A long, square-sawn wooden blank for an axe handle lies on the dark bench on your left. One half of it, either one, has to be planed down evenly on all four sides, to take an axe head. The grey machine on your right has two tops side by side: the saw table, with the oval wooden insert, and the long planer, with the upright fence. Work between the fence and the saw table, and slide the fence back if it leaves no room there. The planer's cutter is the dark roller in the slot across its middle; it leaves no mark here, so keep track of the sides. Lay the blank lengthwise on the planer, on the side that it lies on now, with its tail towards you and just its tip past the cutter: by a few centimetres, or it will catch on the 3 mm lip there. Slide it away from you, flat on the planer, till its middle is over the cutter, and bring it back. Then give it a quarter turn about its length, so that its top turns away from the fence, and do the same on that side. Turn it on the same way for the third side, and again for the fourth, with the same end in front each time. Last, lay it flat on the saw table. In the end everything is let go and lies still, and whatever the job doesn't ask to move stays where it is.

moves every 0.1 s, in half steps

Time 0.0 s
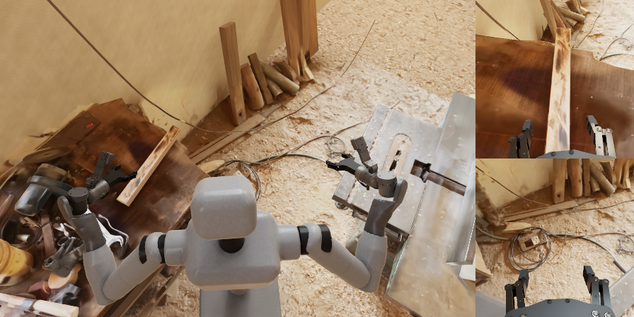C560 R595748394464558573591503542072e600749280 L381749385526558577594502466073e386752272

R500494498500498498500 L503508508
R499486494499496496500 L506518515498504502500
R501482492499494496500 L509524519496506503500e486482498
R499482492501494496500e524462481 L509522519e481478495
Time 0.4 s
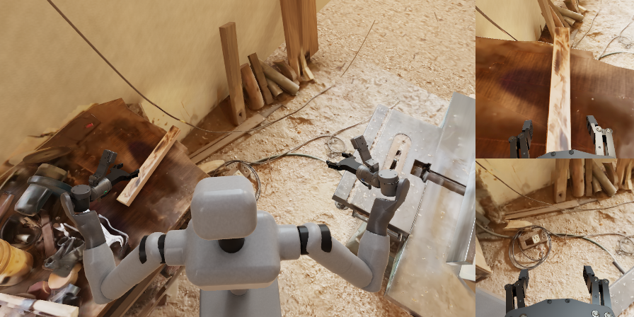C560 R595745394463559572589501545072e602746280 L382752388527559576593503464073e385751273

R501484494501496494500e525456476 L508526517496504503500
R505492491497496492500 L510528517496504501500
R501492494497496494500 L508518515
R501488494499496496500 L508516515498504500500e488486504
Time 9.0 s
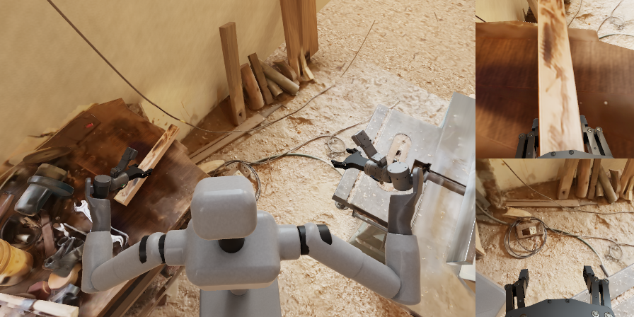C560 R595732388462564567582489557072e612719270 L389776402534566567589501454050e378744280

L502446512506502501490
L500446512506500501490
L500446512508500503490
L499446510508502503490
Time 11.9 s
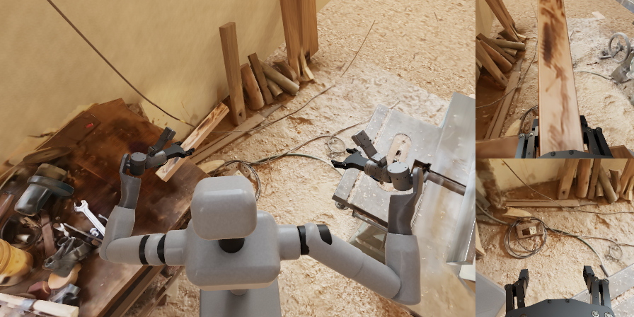C560 R595732388462564567582489557072e612719270 L445760421566546560570492429050e384752308

L676450514511534494490e527496591
L676448502512534498490e527486595
L674448490512536502490e529478595
L668454477513536506490e529468593
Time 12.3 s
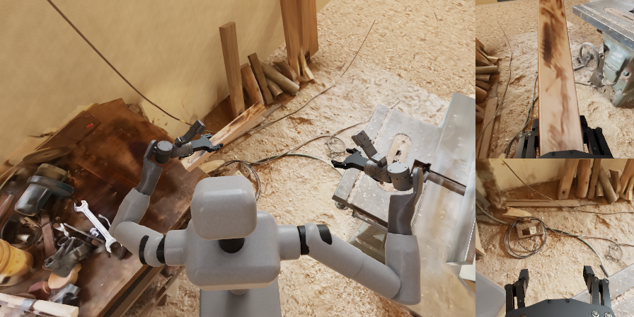C560 R595732388462564567582489557072e612719270 L479751420579542546552497414050e389749325

L659460468513534508490e528460589
L646470460514534512490e530452585
L631480454514532516490e529446579
L615490452515528520490e528440573
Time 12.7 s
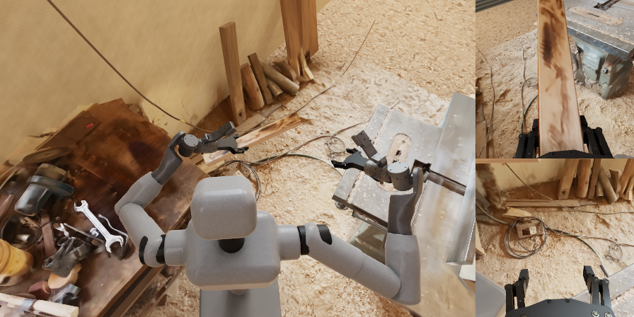C560 R595732388462564567582489557072e612719270 L506746412583545532531509405050e395740341

L597500454515526522490e527438565
L579508457515524522490e526436557
L562516463513520522490e525438547
L546520469513516522490e522440539
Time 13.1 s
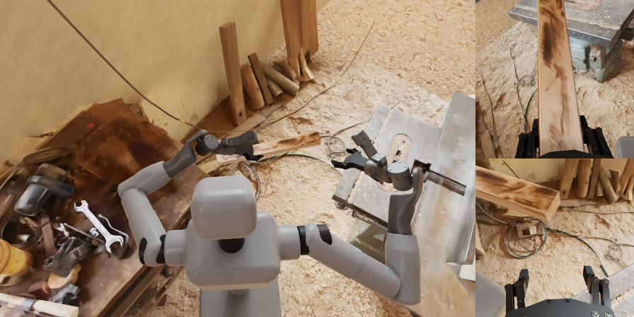C560 R595732388462564567582489557072e612719270 L521748404580555524514521403050e399728352

L535522477513512520490e520446532
L524522485510510517490e518452526
L516518488508508515490e515460518
L508514497508504511490e510470513
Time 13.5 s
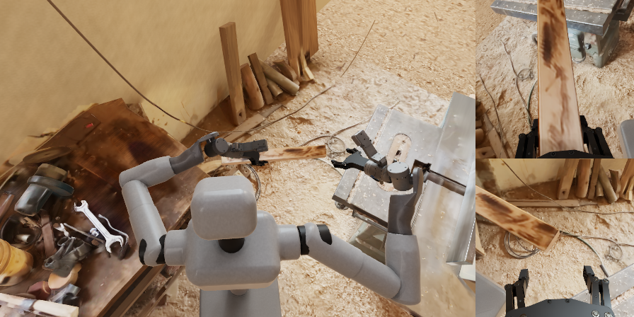C560 R595732388462564567582489557072e612719270 L526751400576562522506527404050e402720356

L502508500505502507490e505482507
L500504502e503492504
hold
hold
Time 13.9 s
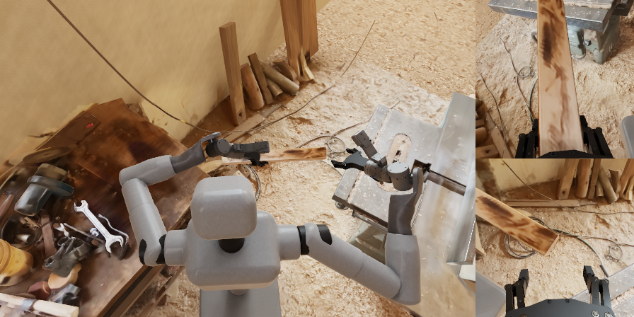C560 R595732388462564567582489557072e612719270 L526752400574563522504529404050e403718357

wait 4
R491500505502494498500e503498506
R465502521503482495500e513490524
R428504536505464493500e525478549
R395506547509450493500e532468572
